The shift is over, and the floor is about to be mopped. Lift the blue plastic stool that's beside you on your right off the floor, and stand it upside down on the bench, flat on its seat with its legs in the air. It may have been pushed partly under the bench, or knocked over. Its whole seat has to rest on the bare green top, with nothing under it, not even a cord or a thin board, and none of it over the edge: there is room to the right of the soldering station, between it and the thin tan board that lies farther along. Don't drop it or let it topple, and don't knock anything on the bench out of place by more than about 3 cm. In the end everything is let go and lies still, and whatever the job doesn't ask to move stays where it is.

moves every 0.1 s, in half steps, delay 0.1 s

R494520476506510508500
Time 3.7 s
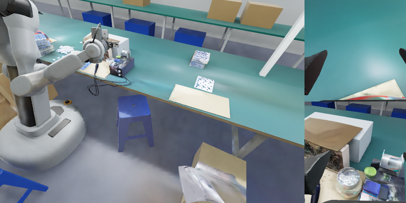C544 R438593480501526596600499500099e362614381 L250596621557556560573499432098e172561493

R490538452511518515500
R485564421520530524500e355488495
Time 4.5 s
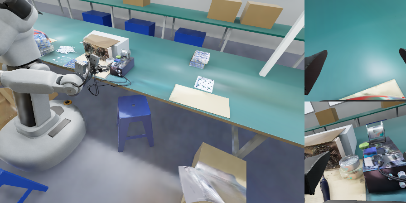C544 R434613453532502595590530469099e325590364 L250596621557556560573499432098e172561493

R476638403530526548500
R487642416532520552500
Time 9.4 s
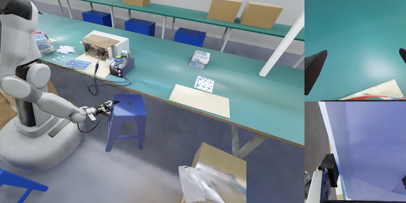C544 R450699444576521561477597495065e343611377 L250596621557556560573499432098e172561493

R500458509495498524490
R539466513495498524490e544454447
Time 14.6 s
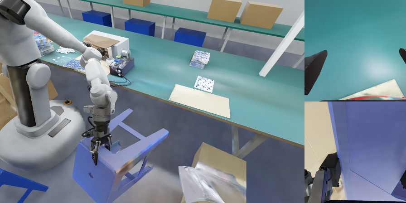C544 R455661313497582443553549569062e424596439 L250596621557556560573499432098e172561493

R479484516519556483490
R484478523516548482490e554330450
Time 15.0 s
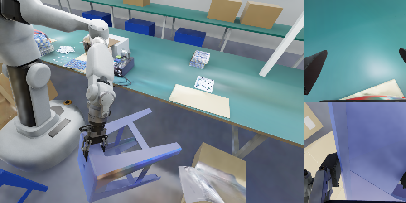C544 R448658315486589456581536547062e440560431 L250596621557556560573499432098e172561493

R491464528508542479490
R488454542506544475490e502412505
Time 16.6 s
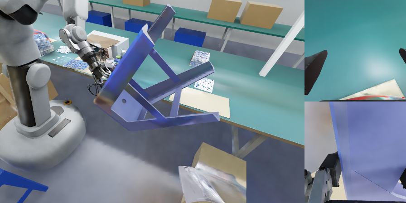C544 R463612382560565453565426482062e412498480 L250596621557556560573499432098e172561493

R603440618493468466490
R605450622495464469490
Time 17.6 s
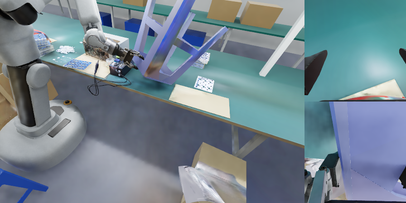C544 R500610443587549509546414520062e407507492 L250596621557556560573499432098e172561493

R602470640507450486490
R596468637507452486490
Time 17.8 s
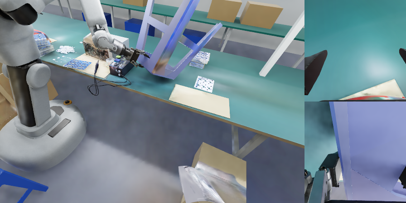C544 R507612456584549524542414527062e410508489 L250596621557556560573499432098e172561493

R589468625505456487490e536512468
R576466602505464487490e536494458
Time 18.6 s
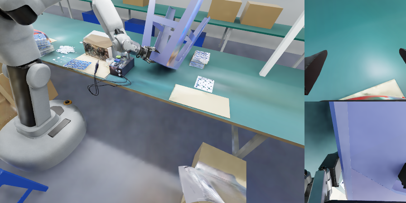C544 R521614478573547549531413537062e419512482 L250596621557556560573499432098e172561493

R520460520507498490490
R516468517505498491490
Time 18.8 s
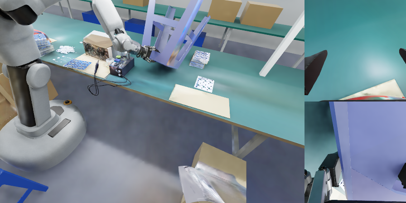C544 R522612479574545550530412537062e419511482 L250596621557556560573499432098e172561493

R509482509
R503492503
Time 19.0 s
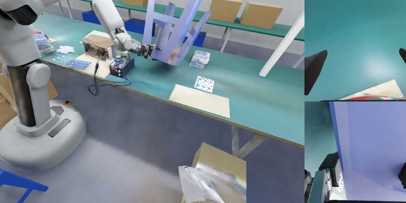C544 R523609481575543551527411535062e419511482 L250596621557556560573499432098e172561493

R503494501
hold
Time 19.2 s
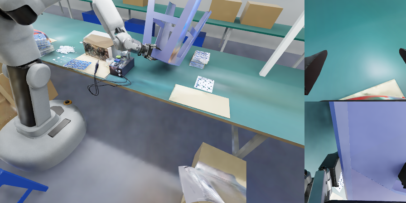C544 R523609481575543551527411536062e419511482 L250596621557556560573499432098e172561493

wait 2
R501524502
R501548502
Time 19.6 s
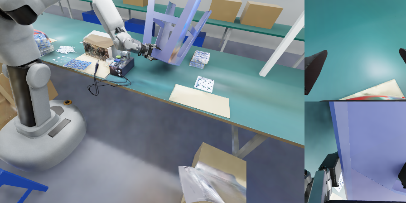C544 R524609481575542551526410535062e419512482 L250596621557556560573499432098e172561493

R497566499
R498566495e526536484
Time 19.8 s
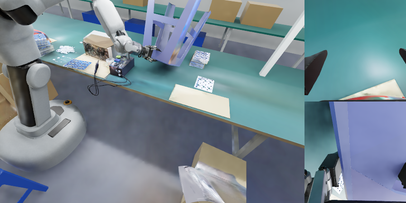C544 R524614482575542551526410535062e421515481 L250596621557556560573499432098e172561493

R502554499500498500514e522534486
R502548505500498500507
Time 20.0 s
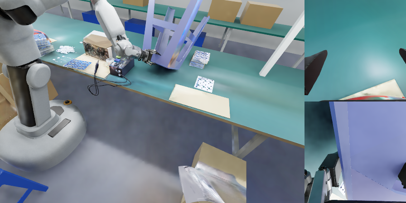C544 R524619481575542551526410535062e423518480 L250596621557556560573499432098e172561493

R501554506499498503531
R492570501496498506525
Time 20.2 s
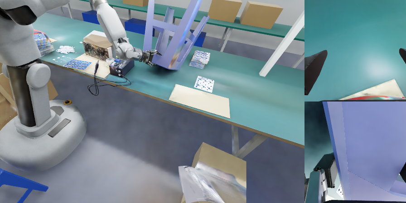C544 R526620483576539553523409534072e424521480 L250596621557556560573499432098e172561493

R487568486496500506523e505550511
R482562480496500506510e500552515
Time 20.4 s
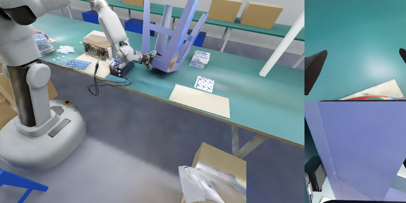C544 R526625484575539553524409533092e425525480 L250596621557556560573499432098e172561493

R478556475494500505500
R477552473494500505500
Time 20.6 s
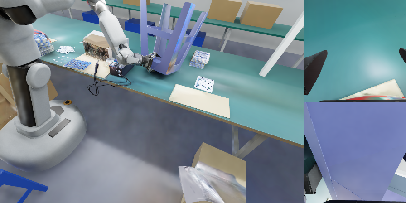C544 R525629483575539553524409533098e425529481 L250596621557556560573499432098e172561493

R478544470495500504500
R476544465494502507500e500534509
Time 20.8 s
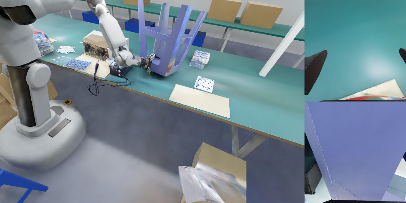C544 R524631482575538553523409533099e426532481 L250596621557556560573499432098e172561493

R473536459494502507500e496530511
R471530460494500505500
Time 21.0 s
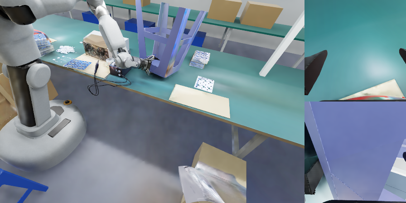C544 R523632480575539553524409533099e426534482 L250596621557556560573499432098e172561493

R474526457494502505500
R471526456494502507500
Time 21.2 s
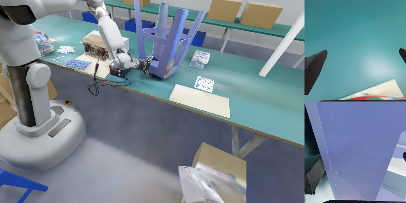C544 R521633478575538553523409533099e425536483 L250596621557556560573499432098e172561493

R471522454494502507500
R470520452494502505500
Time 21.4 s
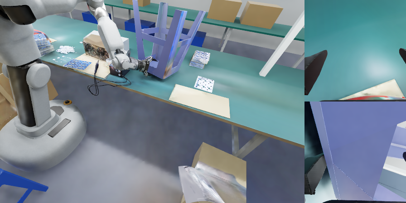C544 R519633476575539554523409533099e425536483 L250596621557556560573499432098e172561493

R460510450494502505500
R451500443494502507500
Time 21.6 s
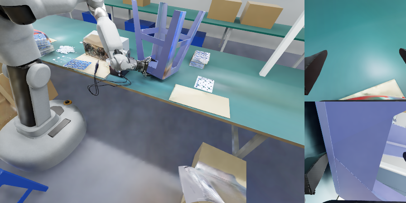C544 R517632473575539553523409534099e425536483 L250596621557556560573499432098e172561493

R442484443496502506500
R436474445496502506500e507446477
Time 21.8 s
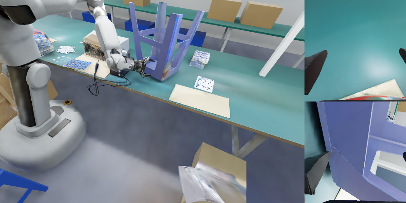C544 R513629469575538554523409533099e425534483 L250596621557556560573499432098e172561493

R435480448494502507500e513434466
R444480448496504506500
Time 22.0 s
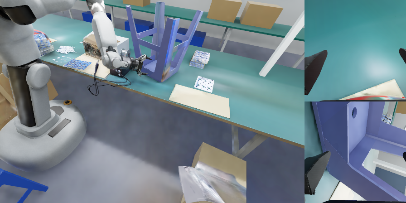C544 R508625466575538554522409534099e425530481 L250596621557556560573499432098e172561493

R460502465495504509500
R477518478495502509500e505486487
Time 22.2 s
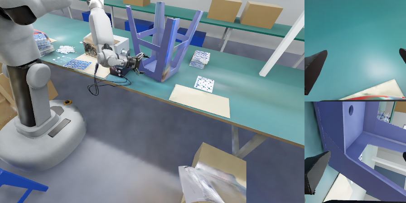C544 R505621462576538553522408534099e426525479 L250596621557556560573499432098e172561493

R484524489494500507500e507492486
R487524486496502506500
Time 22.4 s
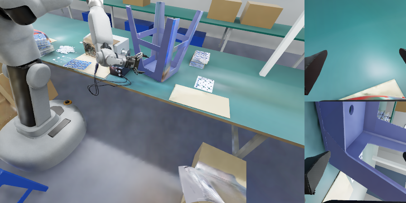C544 R504620462576538553523409534099e426524478 L250596621557556560573499432098e172561493

R484526489497502508500
R484526489497500508500
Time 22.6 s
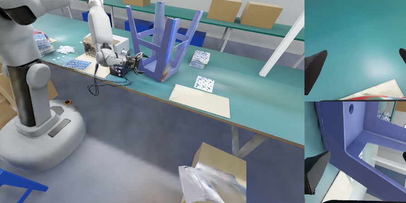C544 R504621462576539553523409534099e426523478 L250596621557556560573499432098e172561493

R489518490496500506500
R494510492
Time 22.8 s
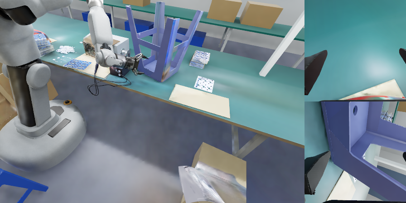C544 R503622461575540553525409535099e426523478 L250596621557556560573499432098e172561493

R497506497
hold
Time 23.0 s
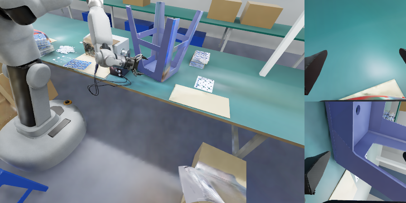C544 R502623460575541552526410535099e426524477 L250596621557556560573499432098e172561493

hold
hold
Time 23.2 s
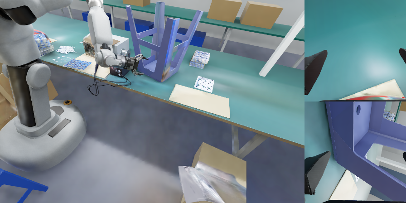C544 R502623460575542552526410535099e426524477 L250596621557556560573499432098e172561493

hold
hold
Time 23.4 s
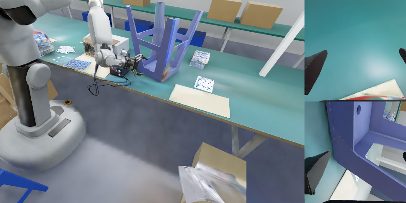C544 R502623460575542552526410535099e426524477 L250596621557556560573499432098e172561493

hold
hold
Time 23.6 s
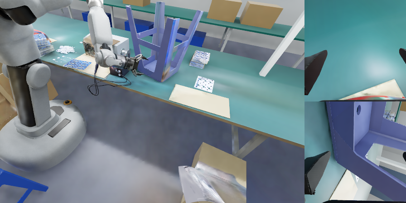C544 R502623460575542552526410535099e426524477 L250596621557556560573499432098e172561493

hold
hold
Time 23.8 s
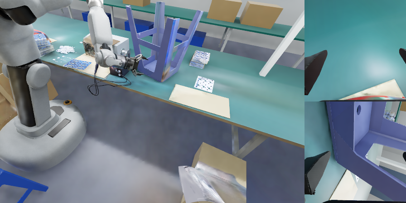C544 R502623460575542552526410535099e426524477 L250596621557556560573499432098e172561493

hold
hold
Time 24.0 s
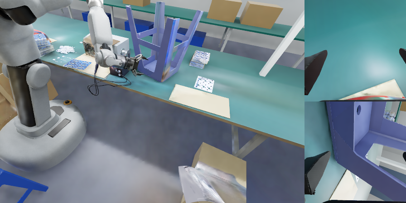C544 R502623460575542552526410535099e426524477 L250596621557556560573499432098e172561493

hold
hold
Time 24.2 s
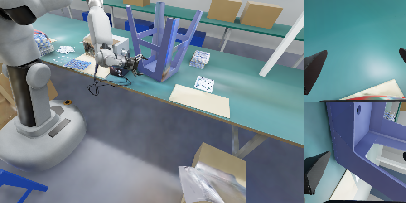C544 R502623460575542552526410535099e426524477 L250596621557556560573499432098e172561493

done
